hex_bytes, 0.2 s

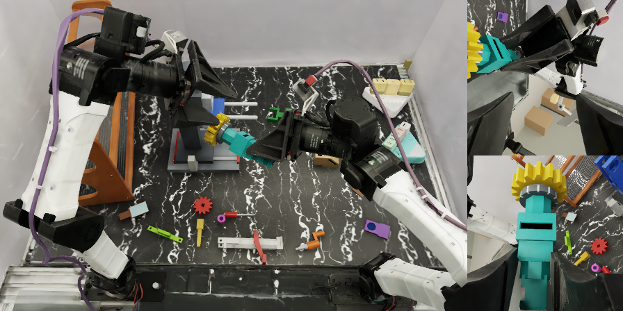R 24 606 390, -94 13 32, 31 73 61, 34. L -43 494 407, 85 50 19, 48 -87 11, 67. Camera 921, -3 85 52, 100 4 0

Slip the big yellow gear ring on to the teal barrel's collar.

7F37F380680C7F37FFFFF78E7EF7FB82E8339CA3F4
